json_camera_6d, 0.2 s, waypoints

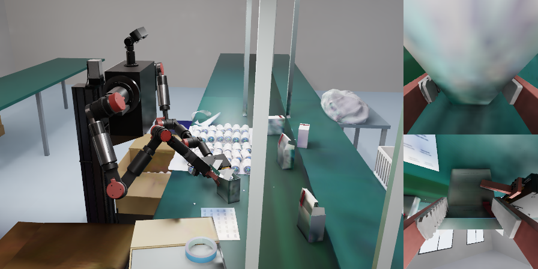R 42 171 1680, 64 57 51, -41 -31 86, 59. L 103 217 1772, 39 62 -68, -91 14 -39, 57. Camera 871, 0 -94 -34
{"right": {"position": [0.042, 0.171, 1.680], "rotation": [-0.650, 0.760, -0.034, -0.408, -0.311, 0.858], "gripper": 0.059}, "left": {"position": [0.103, 0.217, 1.772], "rotation": [0.147, -0.773, -0.617, -0.908, 0.141, -0.394], "gripper": 0.057}}

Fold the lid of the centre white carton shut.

{"right": {"position": [0.051, 0.160, 1.680], "rotation": [-0.651, 0.759, -0.033, -0.410, -0.314, 0.856], "gripper": 0.059}, "left": {"position": [0.103, 0.217, 1.772], "rotation": [0.146, -0.773, -0.617, -0.908, 0.142, -0.393], "gripper": 0.054}}
